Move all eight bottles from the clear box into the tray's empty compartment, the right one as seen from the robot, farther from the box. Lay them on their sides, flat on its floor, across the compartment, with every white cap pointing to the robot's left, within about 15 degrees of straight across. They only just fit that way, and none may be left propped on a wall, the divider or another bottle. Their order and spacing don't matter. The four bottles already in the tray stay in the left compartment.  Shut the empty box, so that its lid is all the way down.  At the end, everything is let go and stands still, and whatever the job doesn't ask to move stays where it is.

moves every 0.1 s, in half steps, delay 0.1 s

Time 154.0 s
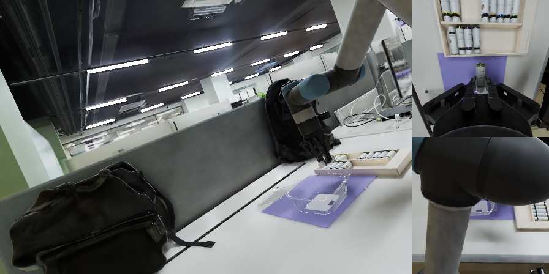C503 R598574457500599489551490415021

R657530624514496507490
R677534623516496506490
R655528599516496504490
R619520573511498503490
R580512548508498500490
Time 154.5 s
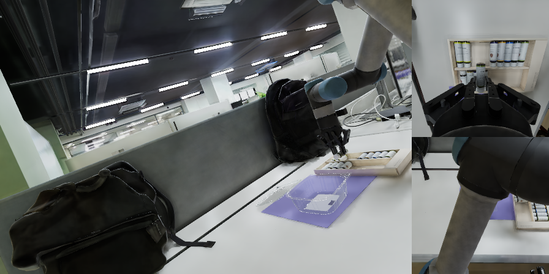C503 R622579474497600496553498416021

R546504528
R525500516
R515498511
R510498508
R508498506
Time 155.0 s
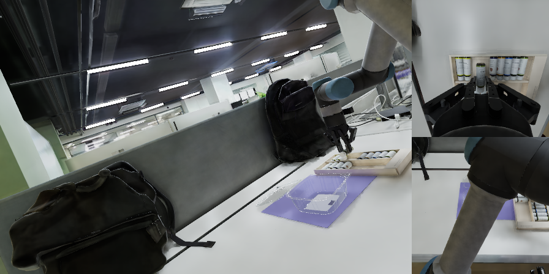C503 R627580478497600498554499416021

R505498505
hold
hold
hold
hold
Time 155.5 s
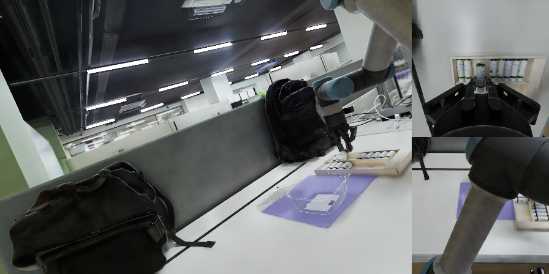C503 R628580478497600497554500416021

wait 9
R502508501494500510490
R510514506490500517490
R510520508491500515490
R510522508493500512490
R510520508496500507490
R510518508
R510518506502500500490
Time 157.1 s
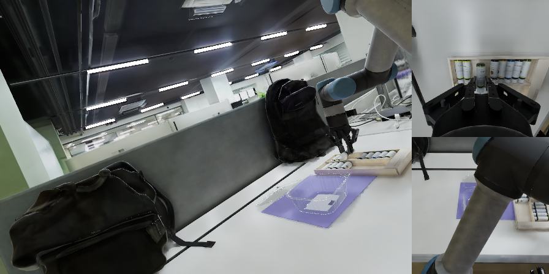C503 R629583479491599494554500416021

R508520506503500495490
R505522505506500492490
R505528503508500490490
R502530501507500488490
R500532500507500488490
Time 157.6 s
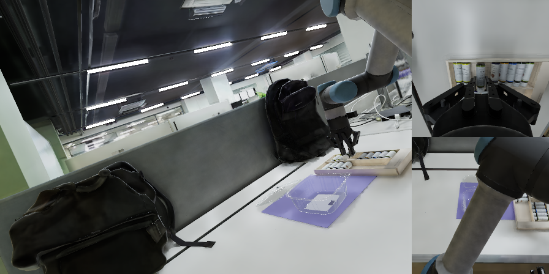C503 R630586479495600496554500416021

R500524500506500490490
R500518500505500495490
R500512500503500497514
R500506500501500498507
R500504500500500500507
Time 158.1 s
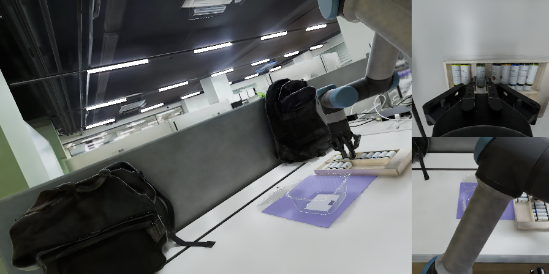C503 R630589479497600499554500416021

R500502500500500500507
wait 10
R502494500
R502488500
R502472500
R502456501
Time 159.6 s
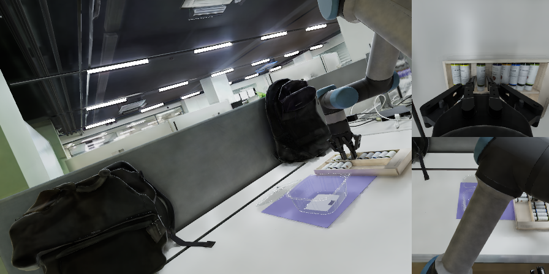C503 R629589479497600498554500416028

R498430500
R492408500
R476392494502500500472
R458382488502500500472
R451376485502500500472
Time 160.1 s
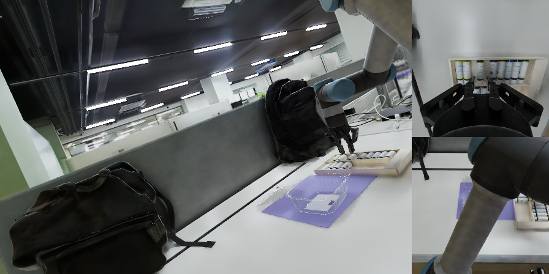C503 R628579478497600498554499416028

R449372486
R461400491502500500487
R474428494
R485454498
R492472500
